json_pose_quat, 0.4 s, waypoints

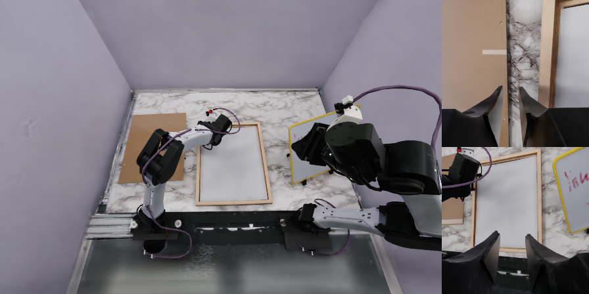R 157 -188 385, 81 21 -54, 2 -94 -33, 33. L 391 167 63, 63 50 -60, 4 -79 -62, 20. Camera -112 42 853, 49 -1 -87, -1 -100 0
{"right": {"position": [0.157, -0.188, 0.385], "rotation": [0.152, -0.876, 0.067, -0.453], "gripper": 0.033}, "left": {"position": [0.391, 0.167, 0.063], "rotation": [0.315, -0.888, 0.092, -0.321], "gripper": 0.020}}

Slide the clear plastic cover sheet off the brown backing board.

{"right": {"gripper": 0.034}, "left": {"position": [0.386, 0.181, 0.055], "rotation": [0.333, -0.887, 0.099, -0.304]}}
